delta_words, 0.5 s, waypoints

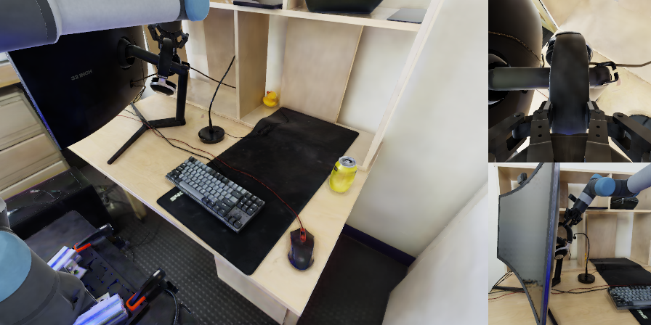R -286 258 950, -34 81 47, 94 34 9, 35. Camera 625, -1 66 75, 100 1 0

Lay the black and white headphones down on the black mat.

R right 34 up 95 near 29 tipleft 2 close 35
